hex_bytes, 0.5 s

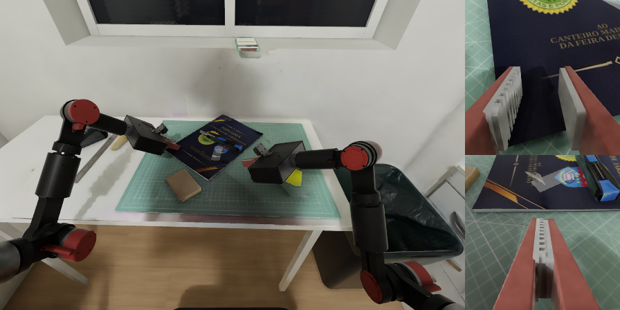R 45 425 435, -67 55 51, 63 6 77, 0. L -203 450 551, 60 67 43, 59 -2 -81, 24. Base. Head 0 42. Camera 487, 0 67 74, 100 -1 0

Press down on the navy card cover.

800800800800800800FFF9038A07A08AD7ED782418800800800800800
